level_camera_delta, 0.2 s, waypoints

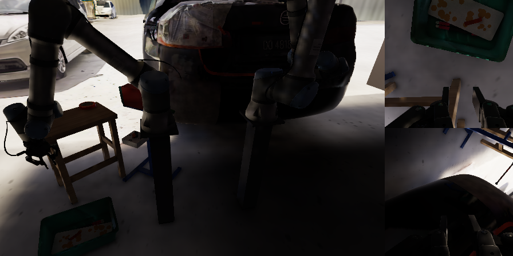R 499 431 1187, -69 59 42, -71 -65 -25, 27. L -678 677 840, 11 99 10, -76 15 -63, 30. Camera 1096, 0 49 87, 100 0 0

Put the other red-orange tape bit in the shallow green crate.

R500500500500500500499 L527397557507515496499
